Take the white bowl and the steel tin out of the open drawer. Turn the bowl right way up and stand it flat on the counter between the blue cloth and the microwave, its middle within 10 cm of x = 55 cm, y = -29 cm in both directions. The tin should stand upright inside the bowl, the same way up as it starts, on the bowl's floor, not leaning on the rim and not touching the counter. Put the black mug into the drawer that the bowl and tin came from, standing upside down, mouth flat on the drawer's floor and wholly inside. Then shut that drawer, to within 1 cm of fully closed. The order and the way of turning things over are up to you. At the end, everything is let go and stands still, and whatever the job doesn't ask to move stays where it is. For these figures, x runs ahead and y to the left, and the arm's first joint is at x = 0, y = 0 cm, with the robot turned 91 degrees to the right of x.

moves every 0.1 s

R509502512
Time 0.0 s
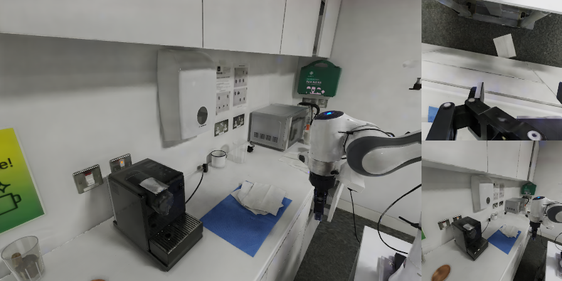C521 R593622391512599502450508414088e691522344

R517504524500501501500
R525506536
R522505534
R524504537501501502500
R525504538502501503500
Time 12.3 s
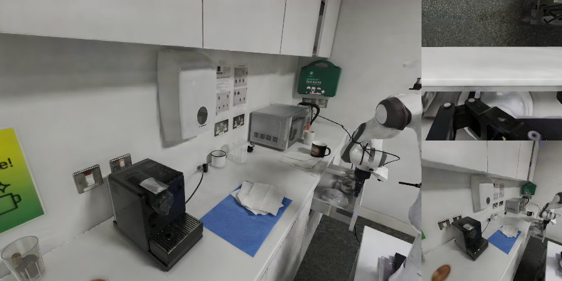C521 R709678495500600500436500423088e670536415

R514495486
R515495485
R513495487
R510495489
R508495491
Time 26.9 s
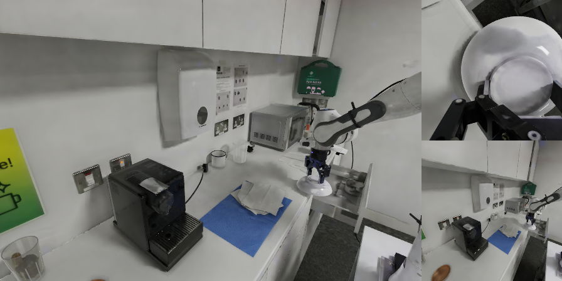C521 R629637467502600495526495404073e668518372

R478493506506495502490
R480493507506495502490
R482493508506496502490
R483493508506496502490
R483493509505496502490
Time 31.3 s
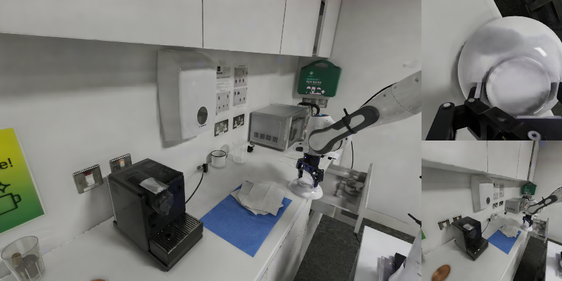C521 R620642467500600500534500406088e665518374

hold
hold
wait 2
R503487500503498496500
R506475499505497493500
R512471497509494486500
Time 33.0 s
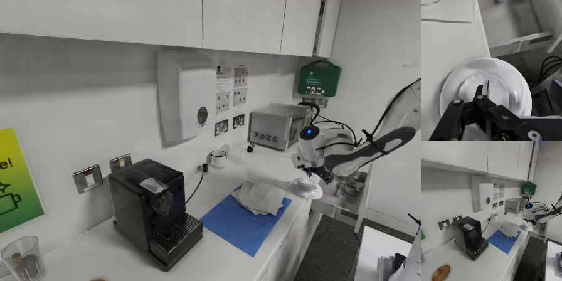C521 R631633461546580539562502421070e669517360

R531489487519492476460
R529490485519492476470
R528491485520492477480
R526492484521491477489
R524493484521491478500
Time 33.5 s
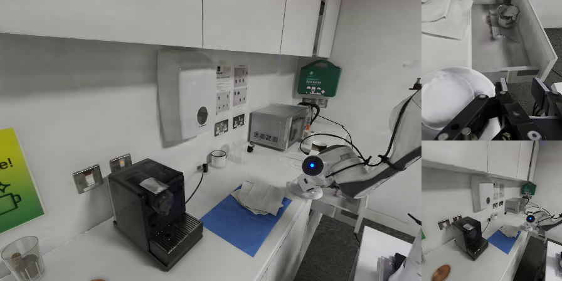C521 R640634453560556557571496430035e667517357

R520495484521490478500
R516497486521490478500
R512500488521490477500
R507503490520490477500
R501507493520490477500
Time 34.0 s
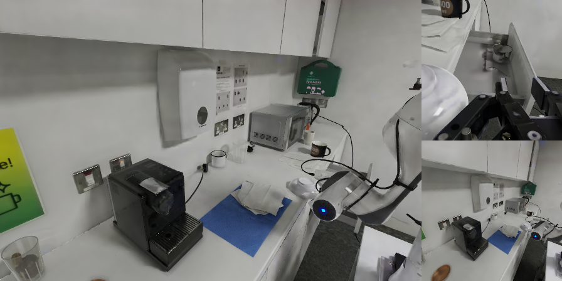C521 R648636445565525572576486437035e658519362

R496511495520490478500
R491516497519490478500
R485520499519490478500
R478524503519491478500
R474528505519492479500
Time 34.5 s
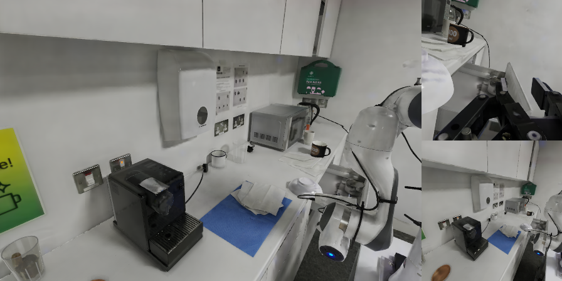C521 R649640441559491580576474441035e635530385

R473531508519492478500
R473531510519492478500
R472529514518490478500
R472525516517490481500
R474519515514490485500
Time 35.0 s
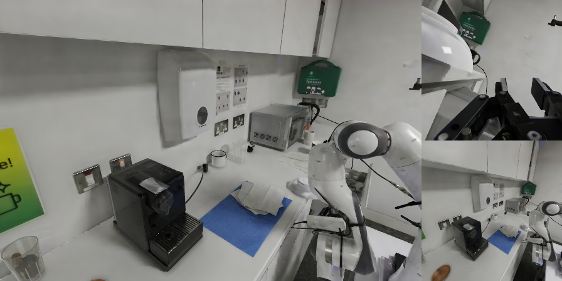C521 R645649443547463580571461441035e612557401

R476513515512491489500
R478507514511491492500
R479503514509492494500
R479502514508492495500
R479502513507492495500
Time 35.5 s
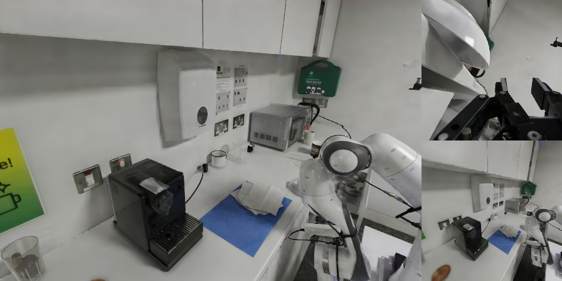C521 R642652447537452580568456442035e606570403

R479502513507492495500
R480502512506493495500
R482501509505494497500
R483500507504495499500
R484499505504495500500
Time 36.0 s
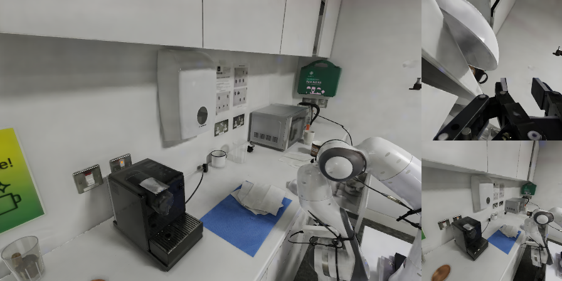C521 R641653449533448579568454442035e604575403

R484498505504495500500
R484498505504495501500
R485498505503495501500
R488499504503496501500
R493499502502498501500
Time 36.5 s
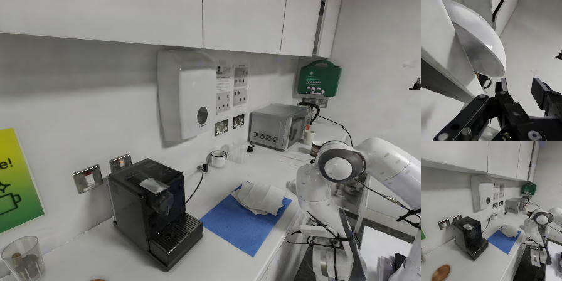C521 R637653450530446579569456443035e604576403

R497500501
hold
hold
hold
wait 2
R499493510500493500500
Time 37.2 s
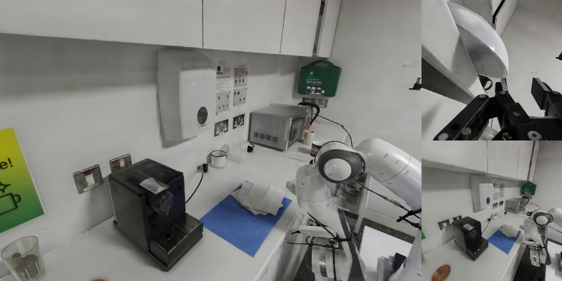C521 R636653450529445579570456444035e604576403

R497487521500487500500
R499485523499487500500
R502483520499490500500
R503482515499494500500
R503482513498497501500
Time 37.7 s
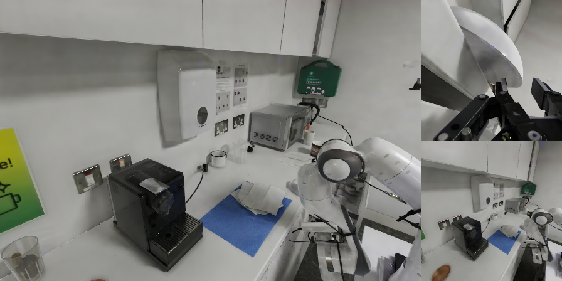C521 R635651457519444581576456452035e605575404

R504482513
R505483513
R506487510497500501500
R506491507496501501500
R506495504496502501500
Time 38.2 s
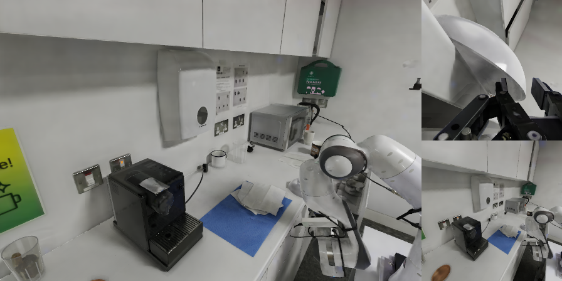C521 R635646461516442580578458454035e606572404

R506497503495502501500
R505498503495502501500
R505498503495502501500
R505497503496502501500
R503497502497502500500
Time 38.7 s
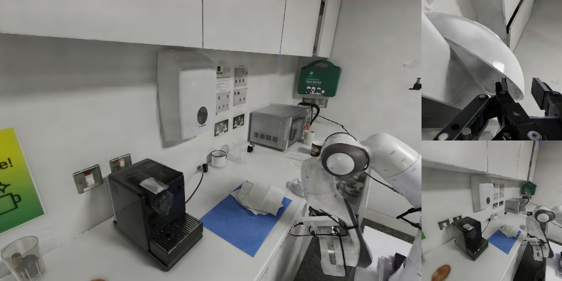C521 R636646461517445582578457455035e607570403

R502498501
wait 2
R501502500
R500503500
R500503500
R500503500
R500502500
R499502500
R499502500
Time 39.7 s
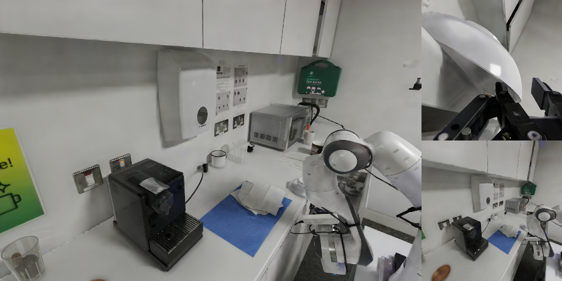C521 R637645462518446582577456454035e608567403

R499502499501500500465
R499502499501500500465
R499502500501500500469
R499501500501500500478
R500499500501500500488
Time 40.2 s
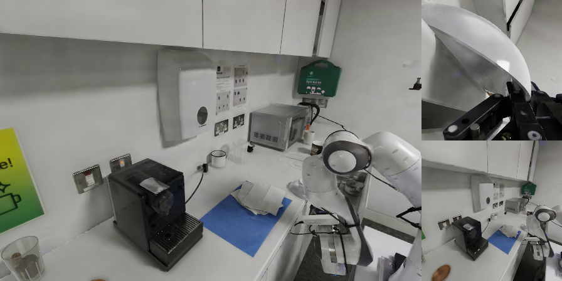C521 R637646462518446583577456454010e607568403

R499500500501500500491
R499500499501500500491
R500500499501500500491
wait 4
R502488498
R504477496500500501491
R507462498493502503491
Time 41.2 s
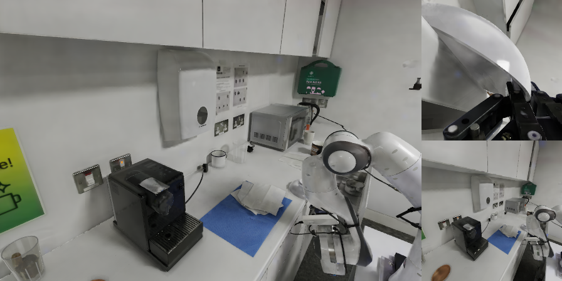C521 R637645462518446582577456454010e609565402

R508448500487504506491
R509438503480506509491
R509430506476507512491
R508426510474507513491
R505421512476507515491
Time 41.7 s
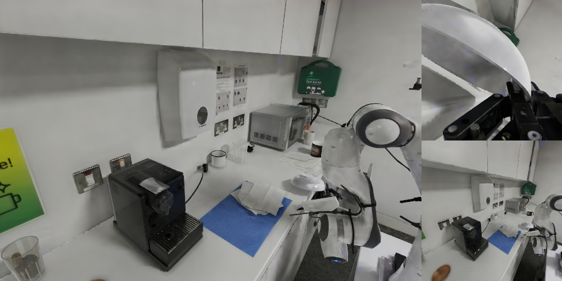C521 R639637464530470591575448458010e625540393

R501426510485504513491
R493420516487503515491
R489424520484503514491
R486435527479503513491
R483441532477503512491
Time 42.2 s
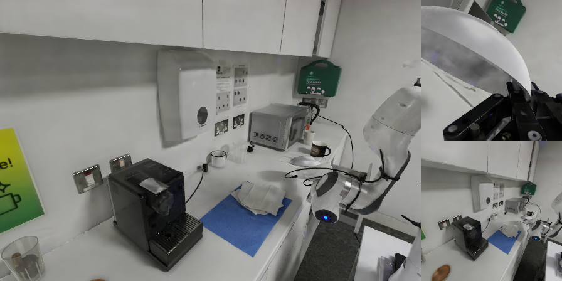C521 R635616473541495591579452462010e656519372

R488456524493502530491
R492472512509502549491
R496488501522503563491
R498500496528503570491
R498503495531504574491
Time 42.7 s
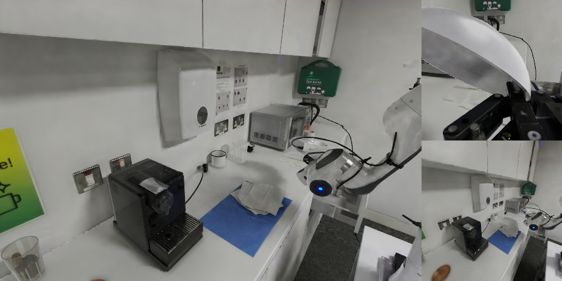C521 R633607479544506590589511456009e667517364

R498502496533504577491
R498502496534505579491
R498501496534505580491
R498501495535505581491
R497500495536505582491
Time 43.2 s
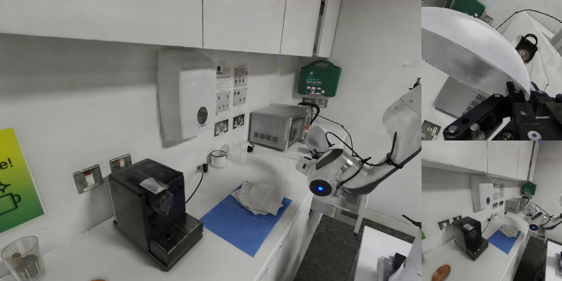C521 R633607479544507590539589474009e667517364

R497500495536505583491
R497500495537505584491
R496500495537505585491
R496500495538506585491
R486507504522501568491
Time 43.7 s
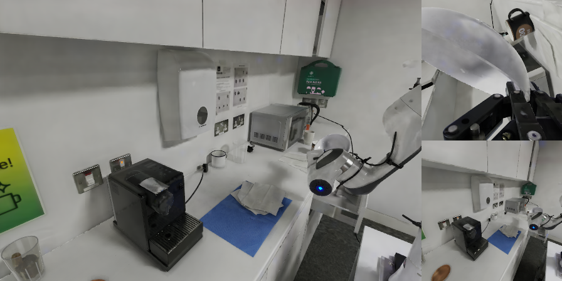C521 R633608479543508590453587515009e667517364

R477514514507495550491
R469518524495489533491
R465516530488485519491
R464516533486483513491
R464518534484482510491
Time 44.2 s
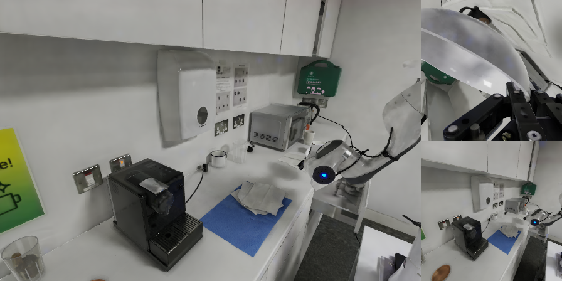C521 R624615487528528592421561505009e668517367

R464522533484482508491
R463524533484482507491
R464529530484481507491
R466531526485482506491
R473527520488485505491
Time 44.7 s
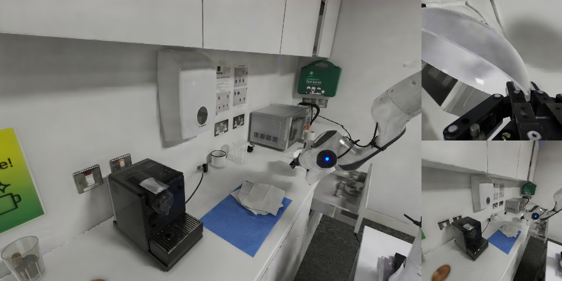C521 R615625499507547588416550480009e664518375

R479526512491488503491
R483523505493489502491
R485521500494490502491
R488517498495491502491
R490512497496493502491
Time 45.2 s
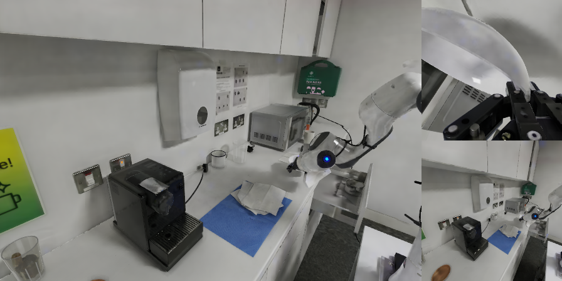C521 R612634502500553585416546471009e658521383

R491509497497493502491
R491507496497493501491
R491506496496493501491
R492506496496493501491
R492504496497494501491
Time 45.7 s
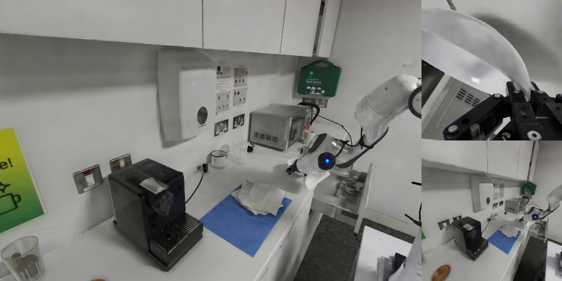C521 R612638502497555584416544468009e656522386

R493502496497494501491
R493500495498495500491
R493498495498495500491
R493496494498495500491
R493496494498495500491
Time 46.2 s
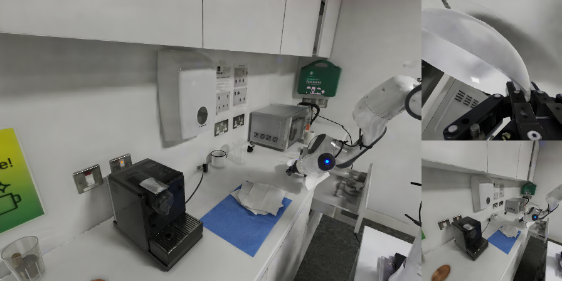C521 R612640503497555583416544468009e655522387

R493495494498495500491
R495495495499495500491
R497495496499497500491
R499495497
R500496497
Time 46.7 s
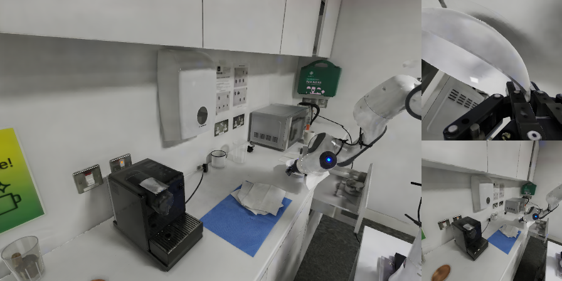C521 R610639502493557582417543463009e656522387

R500496498
R501498498
R501499498
R502501498
R502501497
R502501497
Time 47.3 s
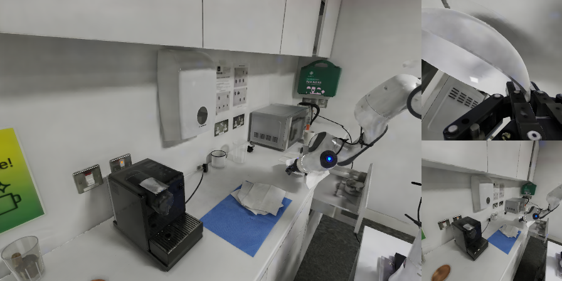C521 R610638502493557582417542463009e656522386

R501501498
hold
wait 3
R500504500
R500508500
R500511500
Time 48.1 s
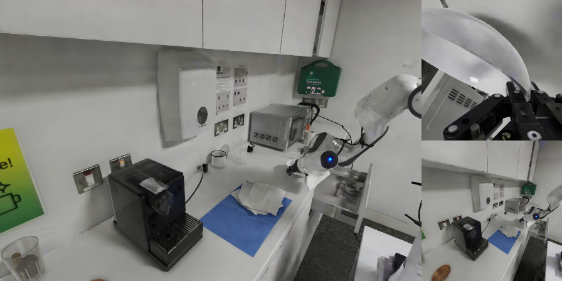C521 R610639501493557582418543463009e656522386

R500512501
R499511503
R498512504
R498514505
R497514505
